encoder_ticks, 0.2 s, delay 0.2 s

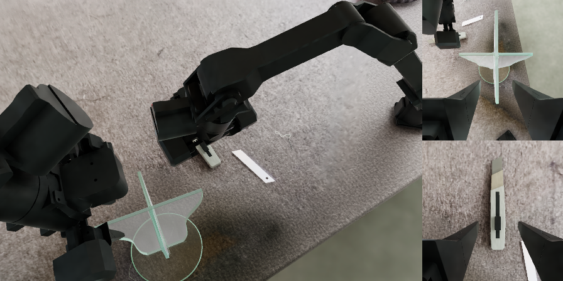R joints 27 134 114 -67 18 74, 156 -5 43, 31 -1 -95, 4 -100 2, 59. L joints -19 65 70 -72 8 17, 17 207 213, -7 -42 -91, -99 15 0, 47. Camera -185 172 664, 46 -26 -85, -49 -87 0
2359,3572,3349,1288,2249,2890,59,1834,2787,2848,1233,2138,2237,47

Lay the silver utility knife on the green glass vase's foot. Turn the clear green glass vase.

2352,3574,3335,1310,2248,2876,47,1831,2786,2823,1256,2138,2234,30
